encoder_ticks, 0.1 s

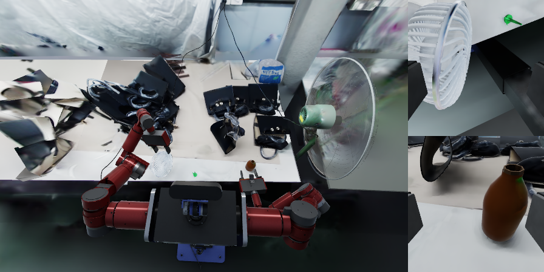R joints 143 -55 -53 114 -45 -99 -50, 335 -291 110, 94 13 -33, 14 -99 1, 78. L joints -136 -96 119 -82 -51 127 -41, 400 244 252, -33 -26 -91, -18 -92 34, 78. Camera -104 -33 1424, 46 2 -89, 5 -100 0
3671,1417,1450,3351,1538,922,1482,78,498,955,3403,1112,1466,3495,1582,78

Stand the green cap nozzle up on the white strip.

3671,1417,1450,3351,1538,922,1482,78,523,1076,3411,1076,1373,3443,1702,77
